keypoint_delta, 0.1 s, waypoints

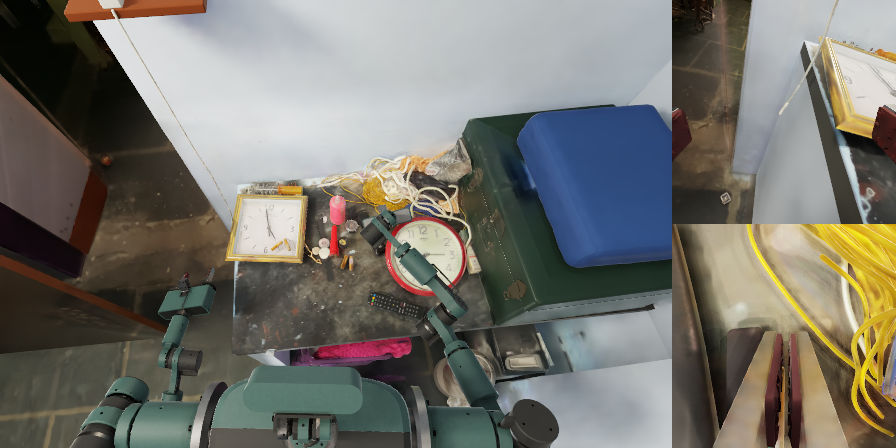R 167 1150 582, 10 90 41, 96 -19 19, 2. L -449 1099 373, 4 32 94, 95 -30 6, 86. Camera 1179, -1 89 45, 100 1 0

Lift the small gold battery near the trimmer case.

R500512505498500499506498501 L500500500
